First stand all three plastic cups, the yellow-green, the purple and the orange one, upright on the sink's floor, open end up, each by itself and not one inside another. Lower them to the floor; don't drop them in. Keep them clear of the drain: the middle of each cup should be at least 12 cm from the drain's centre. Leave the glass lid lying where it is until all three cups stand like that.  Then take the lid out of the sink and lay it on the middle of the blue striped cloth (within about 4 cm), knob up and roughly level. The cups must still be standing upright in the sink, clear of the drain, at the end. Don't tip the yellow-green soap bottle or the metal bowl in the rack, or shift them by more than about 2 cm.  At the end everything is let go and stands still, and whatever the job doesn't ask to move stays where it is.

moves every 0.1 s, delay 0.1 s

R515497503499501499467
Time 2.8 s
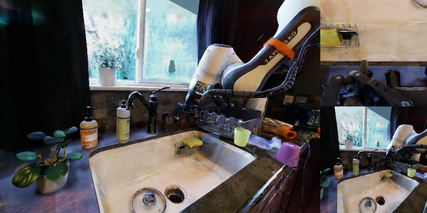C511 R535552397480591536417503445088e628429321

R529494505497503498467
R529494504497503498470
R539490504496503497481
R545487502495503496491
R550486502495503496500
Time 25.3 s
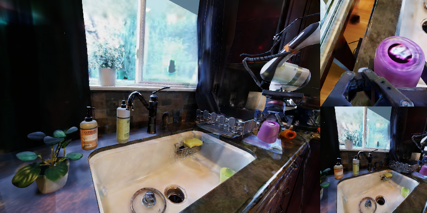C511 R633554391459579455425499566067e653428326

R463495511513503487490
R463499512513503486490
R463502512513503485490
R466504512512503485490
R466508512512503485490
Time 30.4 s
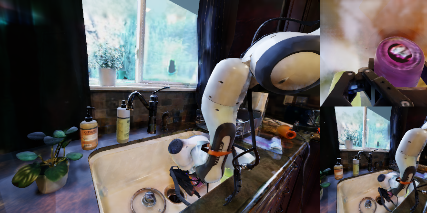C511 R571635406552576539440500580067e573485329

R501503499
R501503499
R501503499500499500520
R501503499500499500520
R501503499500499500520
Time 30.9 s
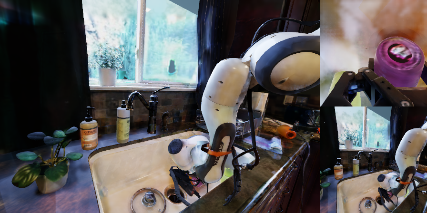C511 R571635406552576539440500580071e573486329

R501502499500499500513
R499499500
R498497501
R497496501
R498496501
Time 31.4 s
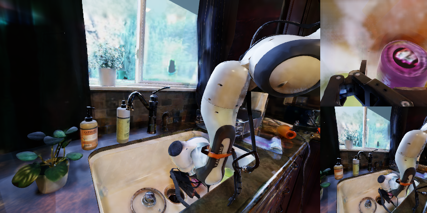C511 R572636405552576539440501580088e572487329

R499496500
R500496500
R500496500
R501496500
R502497499495500506500
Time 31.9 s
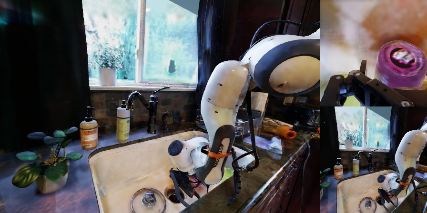C511 R571636406552576539439500580088e573486330

R502498499490500513500
R505498499485500517500
R507497498482500520500
R507496496481501521500
R505495494480501521500
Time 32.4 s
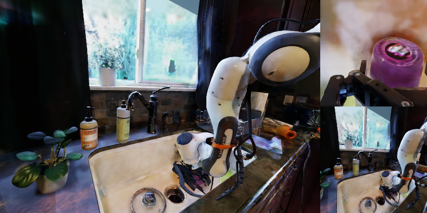C511 R571637408537587531439498579088e578481338

R503495492481500521500
R501495491481500522500
R501496492481500522500
R502496492481500522500
R502497494482500522500
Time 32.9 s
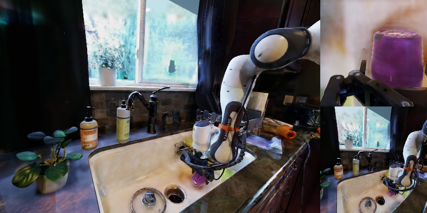C511 R571636407515598512440499580088e594473358

R502497495482500522500
R501498494483500522500
R499500493483500522500
R498504492487500516500
R497508490490500509500
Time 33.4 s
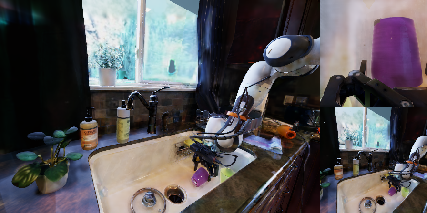C511 R573633409485598491440498580088e627473378

R495509489493499504500
R492509487494499501500
R492508489495499500500
R496507492496500499500
R499507496497500499500
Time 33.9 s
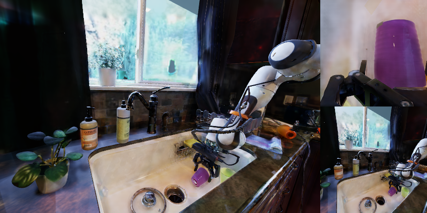C511 R572634407479597487439498579088e636476381

R500506500
R500505501
R500503501
hold
hold
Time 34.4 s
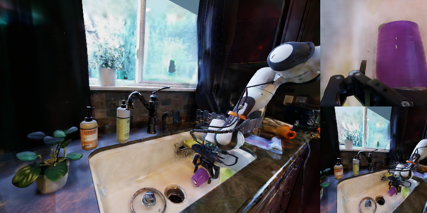C511 R572636406479596484439500580088e636478382

hold
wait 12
R500501504500497500500
R499504506500495500500
R499504506500495500500
R498505504500497500500
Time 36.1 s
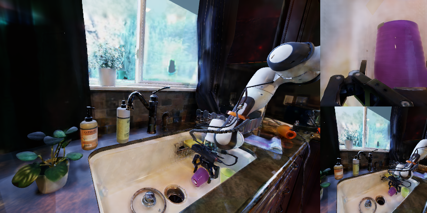C511 R572636407480597484438500578088e636478382

R498505501500498500460
R498505499499498500460
R499506499499498500460
R499506500499499500460
R500503500499499500460
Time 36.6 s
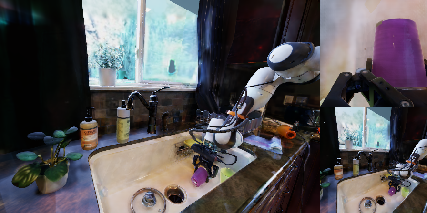C511 R572635407480597484437500577073e635478382

R500503500499499500460
R500503500
R500503499
R500503499
R499503499
R502495501504499495490
R504487503508500490490
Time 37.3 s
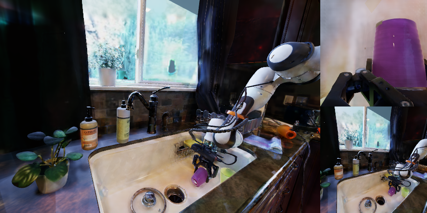C511 R572635408480597484436500577073e633477381

R506481505513501484490
R507475505517502481490
R507470505519502479490
R508468504520502480490
R512469505520501480490
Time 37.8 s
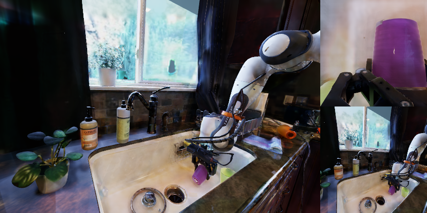C511 R574632411502600498436503577073e614470371

R517472505520502480490
R521477507519502480490
R523481508519502480490
R523484508518501479490
R524489510518501479490
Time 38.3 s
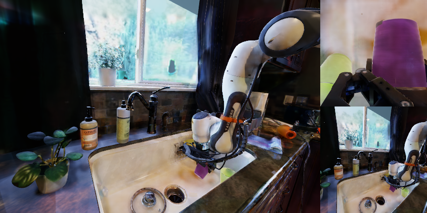C511 R577624414525595519437501577073e593465351

R523493511518501479490
R522495515519500479490
R520496518519500478490
R518496520520499478490
R517498521520499478490
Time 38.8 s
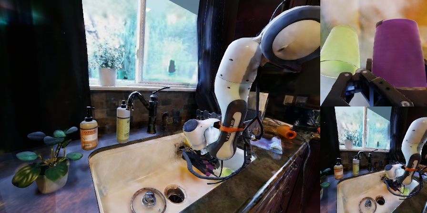C511 R586618417553576537440503580073e580471333

R517499523520498478490
R515506521520498478490
R512512520519497478490
R507514517515497484490
R503516515511497490490
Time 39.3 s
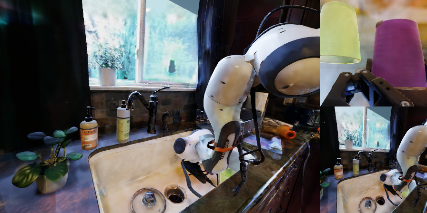C511 R592617420571550550441502581073e571486324

R501516513507497495490
R501513510504498498490
R501511508
R501511506e498516498
R502513504e498516498
